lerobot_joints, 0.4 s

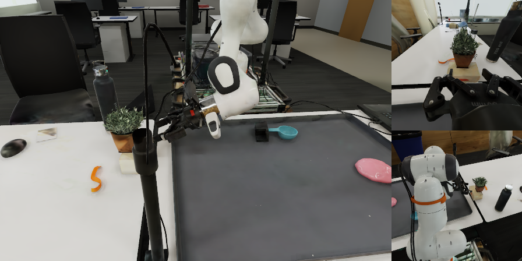R joints -9 25 -10 -127 -92 121 -30, 472 -374 106, -3 -93 -38, -100 4 -1, 87. Camera 1132 -304 507, -85 8 -52, 9 100 0
{"j1.pos": -9.5, "j2.pos": 24.6, "j3.pos": -10.5, "j4.pos": -126.5, "j5.pos": -92.1, "j6.pos": 121.2, "j7.pos": -29.9, "grip.pos": 99}

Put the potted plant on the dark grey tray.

{"j1.pos": -9.1, "j2.pos": 25.7, "j3.pos": -10.6, "j4.pos": -125.7, "j5.pos": -91.6, "j6.pos": 120.9, "j7.pos": -30.2, "grip.pos": 100}
